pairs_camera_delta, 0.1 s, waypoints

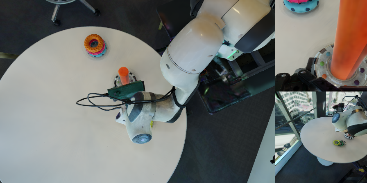R -57 -48 1048, -21 -62 75, 96 -26 6, 88. Camera 1066, 0 -20 -98

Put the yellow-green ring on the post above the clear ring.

position x=+21 y=+54 z=-43 rotation rx=-0.3 ry=+0.8 rz=+0.7
